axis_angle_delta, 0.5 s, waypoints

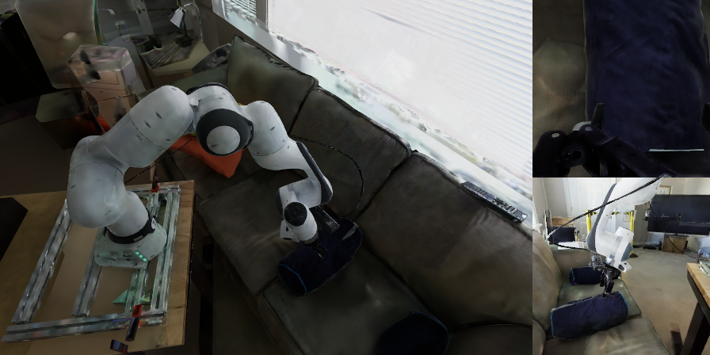R 596 -8 371, 31 11 -94, 50 -86 6, 88. Camera 363 -429 1353, 6 62 -78, 99 -10 0

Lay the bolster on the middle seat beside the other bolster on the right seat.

position: 0.8 -0.1 -1.7; rotation: -0.56 -0.20 0.81 1.0; gripper: 8.7
